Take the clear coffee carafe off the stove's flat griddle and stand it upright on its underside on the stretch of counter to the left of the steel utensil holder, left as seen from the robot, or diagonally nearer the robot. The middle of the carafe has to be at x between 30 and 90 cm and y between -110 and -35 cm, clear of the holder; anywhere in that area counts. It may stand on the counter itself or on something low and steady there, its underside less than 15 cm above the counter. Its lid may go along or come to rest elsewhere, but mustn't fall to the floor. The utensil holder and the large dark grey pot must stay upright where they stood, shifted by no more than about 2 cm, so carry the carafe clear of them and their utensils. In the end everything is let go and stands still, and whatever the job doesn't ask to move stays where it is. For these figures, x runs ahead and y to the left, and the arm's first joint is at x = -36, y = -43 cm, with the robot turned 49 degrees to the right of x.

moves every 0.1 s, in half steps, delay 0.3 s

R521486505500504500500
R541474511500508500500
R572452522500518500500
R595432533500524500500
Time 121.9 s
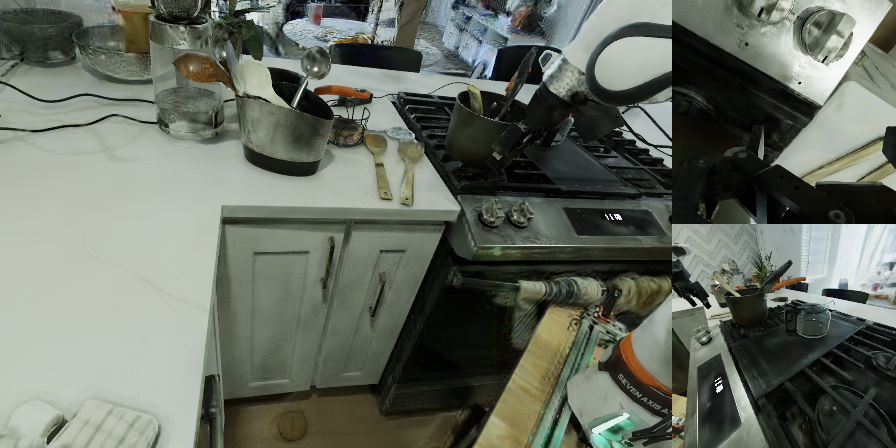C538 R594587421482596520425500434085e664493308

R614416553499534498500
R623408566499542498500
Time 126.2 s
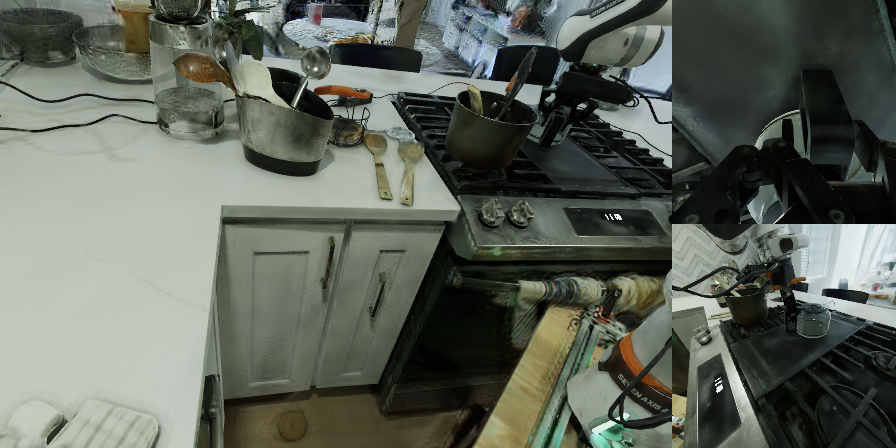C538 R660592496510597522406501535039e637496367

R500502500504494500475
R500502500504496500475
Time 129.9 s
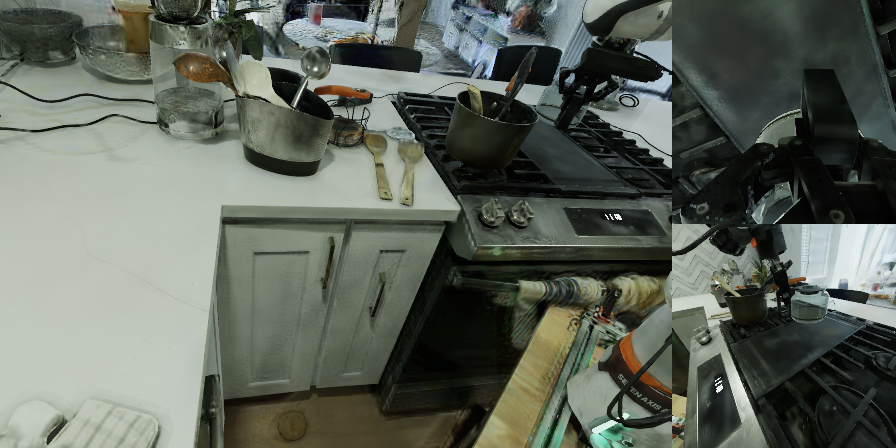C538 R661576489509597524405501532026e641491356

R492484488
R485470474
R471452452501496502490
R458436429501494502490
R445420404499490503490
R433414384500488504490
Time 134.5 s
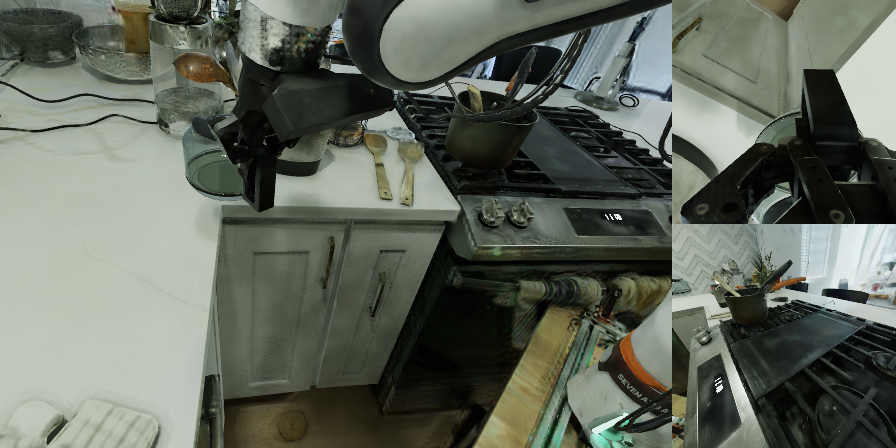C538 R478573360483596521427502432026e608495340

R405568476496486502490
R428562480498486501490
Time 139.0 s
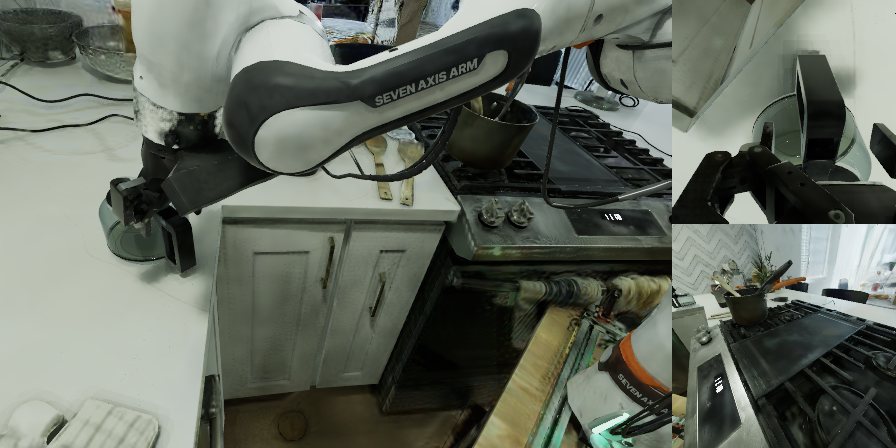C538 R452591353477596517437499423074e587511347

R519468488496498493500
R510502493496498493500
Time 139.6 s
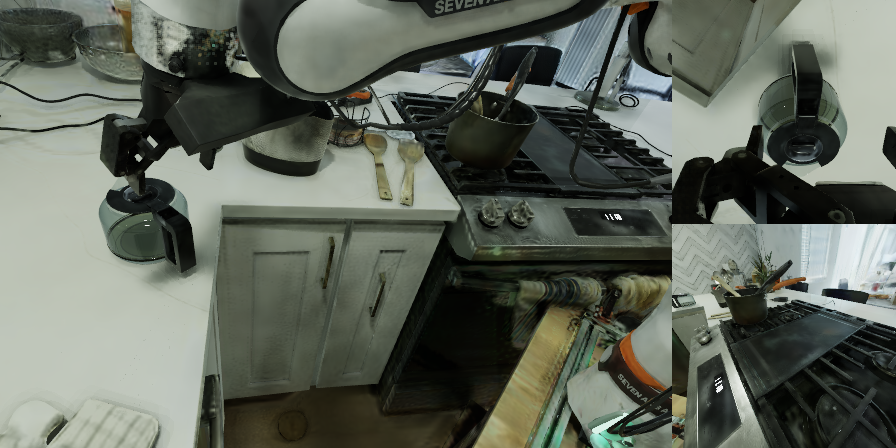C538 R457572350477596518437499423085e593505343

R495512498
R494502496
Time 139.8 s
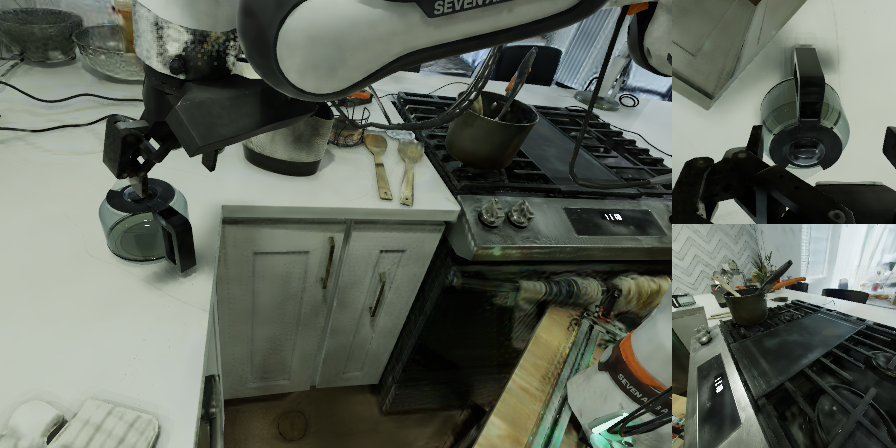C538 R458573350478596518437500423085e592505343

R494496496
R496494497
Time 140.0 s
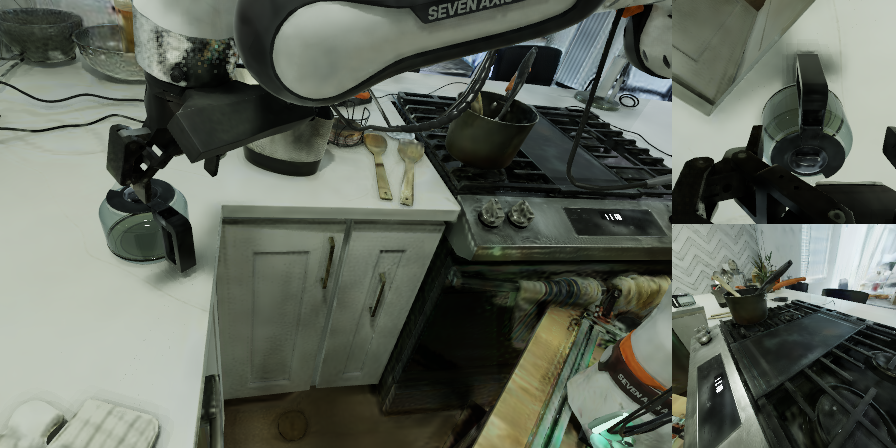C538 R458575350480596517437501422085e592505343

R499496498
hold
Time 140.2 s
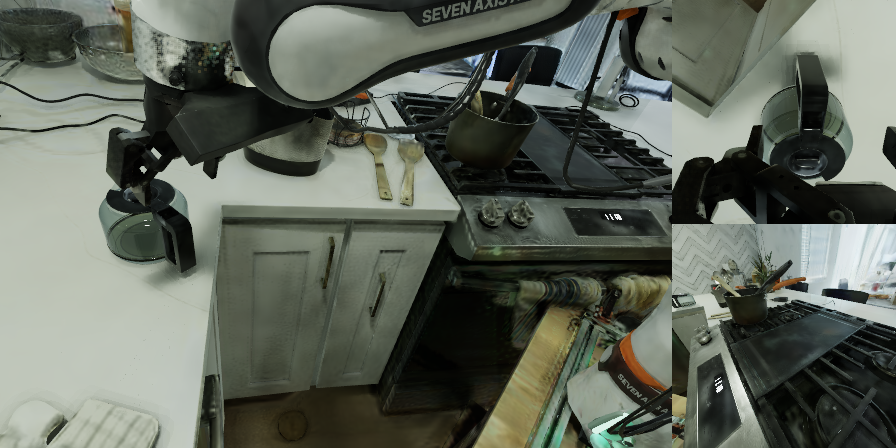C538 R458576350480597517437501422085e591506344

hold
hold
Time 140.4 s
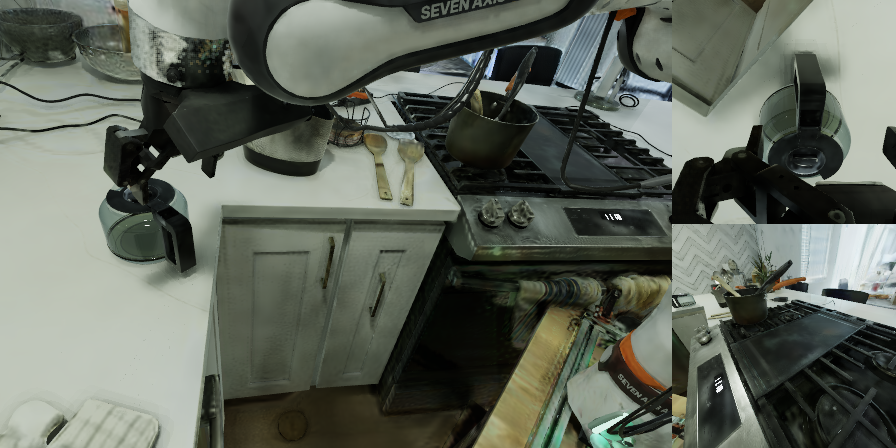C538 R457575350480597517437501422085e591506344

hold
hold
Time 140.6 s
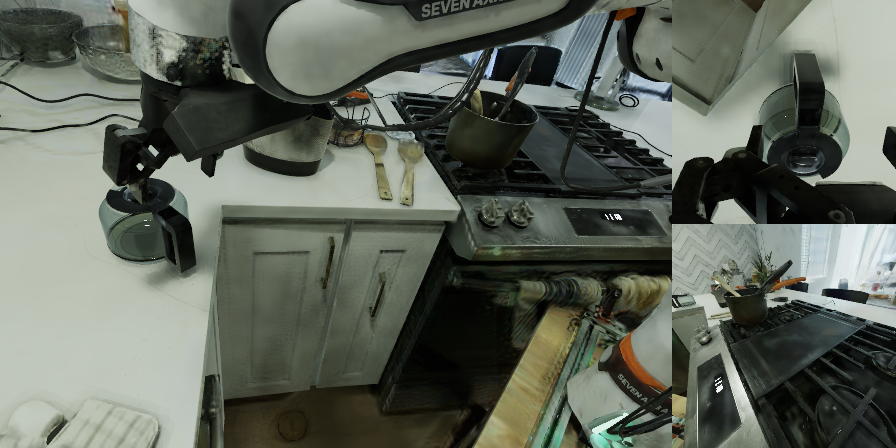C538 R457575349480597517437500422085e591506344

hold
hold
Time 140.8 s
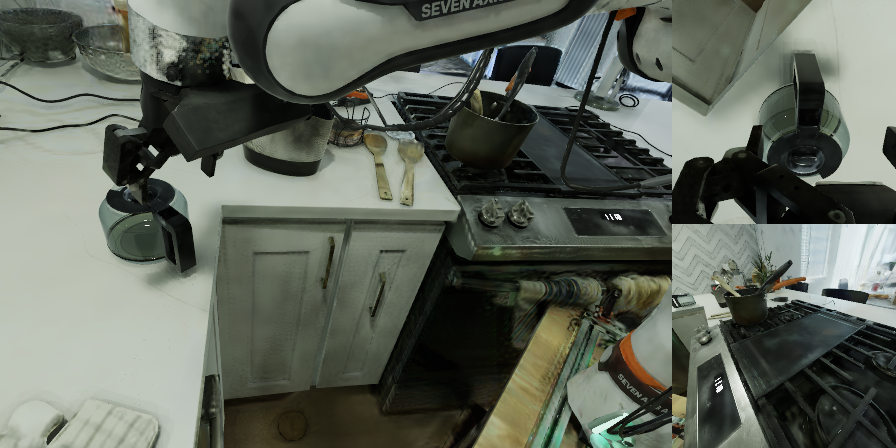C538 R457575349480597517437500422085e591506344

hold
hold
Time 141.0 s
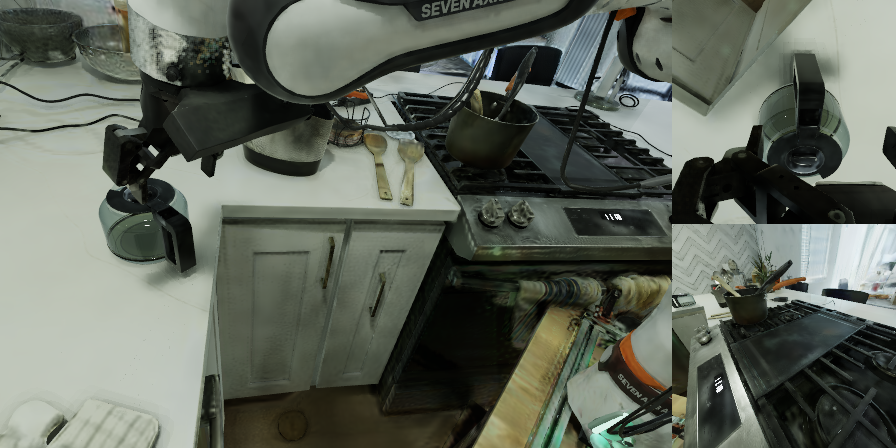C538 R457575349480597517437500422085e591506344

hold
hold
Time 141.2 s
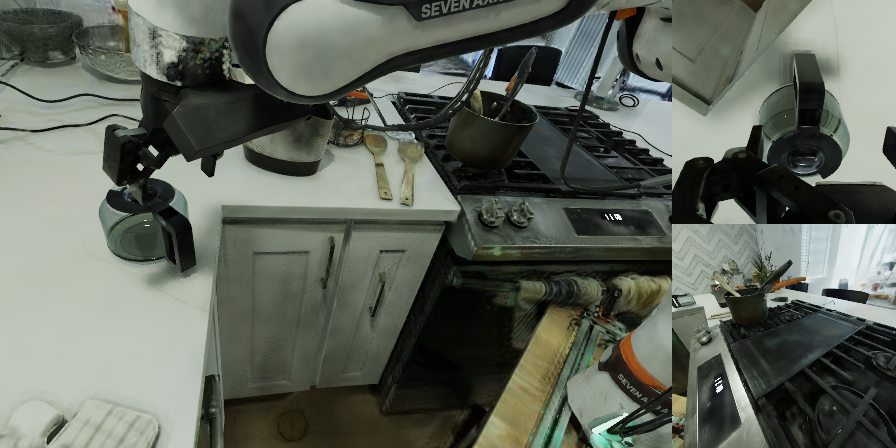C538 R457575349480597517437500422085e591506344

hold
hold
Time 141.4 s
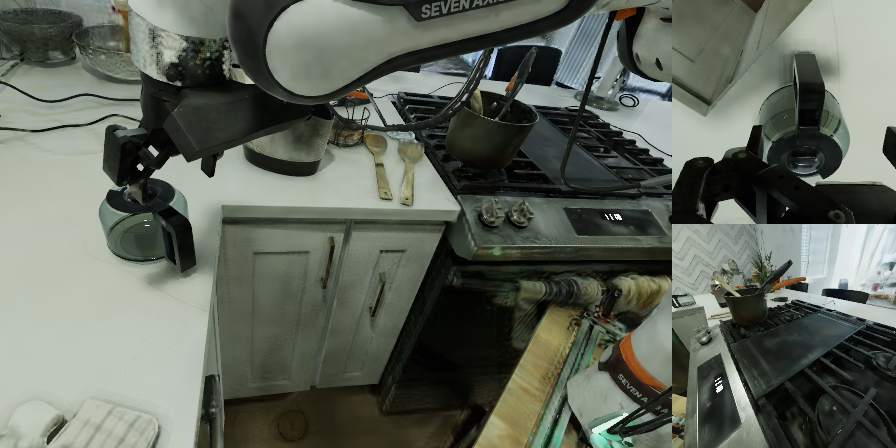C538 R457575349480597517437500422085e591506344

done
